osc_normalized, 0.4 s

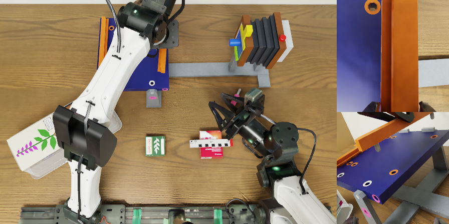R 289 -106 206, 73 68 -6, 63 -71 -31, 43. L 473 40 217, 46 -14 -88, -5 -99 13, 21. Camera 22 31 890, 33 -1 -94, 0 -100 1

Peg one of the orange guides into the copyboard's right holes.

[0.022, 0.008, -0.050, -0.223, -0.101, -0.006, 0.07, 0.007, 0.009, -0.167, 0.040, 0.004, 0.013, 0.83]
